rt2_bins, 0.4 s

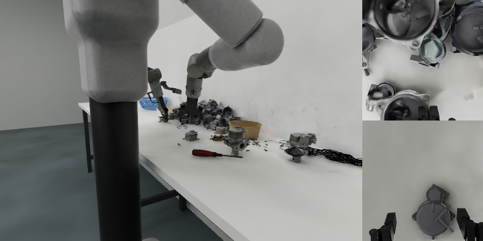R 335 133 82, 22 49 -85, 83 -55 -10, 72. L 392 478 27, 32 3 -95, -5 -100 -5, 5. Camera -156 -636 259, 49 85 -19, 86 -50 0

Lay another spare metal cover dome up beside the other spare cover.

0 127 129 139 153 150 120 0 114 123 171 114 120 126 255
